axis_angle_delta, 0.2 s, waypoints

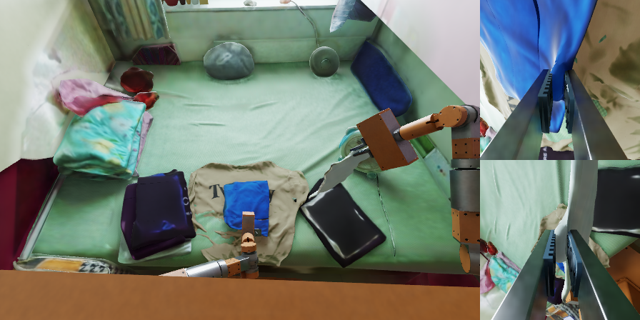R 562 -370 419, 39 24 -89, -76 -46 -46, 9. L 418 -13 64, 52 1 -86, -86 1 -52, 9. Base. Camera 61 0 1009, 61 2 -79, 3 -100 -1

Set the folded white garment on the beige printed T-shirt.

right position: 0.0 0.0 0.0; gripper: 0.0
left position: -0.2 0.0 -0.2; rotation: -0.10 0.99 -0.02 0.3; gripper: 0.0
base: 0.0 0.0 0.0
